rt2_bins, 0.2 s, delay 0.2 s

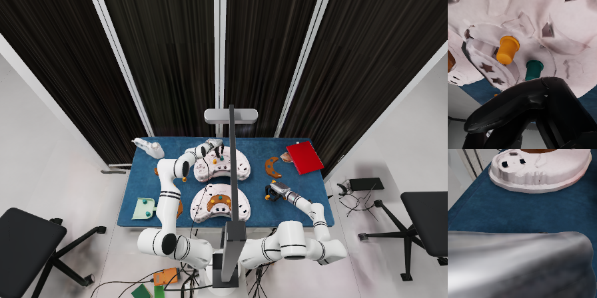R 356 -252 23, -26 66 -70, 93 37 0, 16, tips -12 96 112, -28 114 139, -35 81 101, -52 80 94, -58 82 63. L 556 23 145, -27 -49 -83, 95 -24 -17, 25, tips 8 93 121, 24 114 145, 29 81 92, 42 77 76, 60 72 74. Camera -174 23 1278, 56 -1 -83, 1 -100 2

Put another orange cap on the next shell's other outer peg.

0 137 140 140 128 128 128 249 128 128 128 128 128 128 128 128 128 128 128 128 128 128 128 111 145 128 128 124 113 150 129 127 130 128 130 129 128 128 128 128 128 128 128 128 128
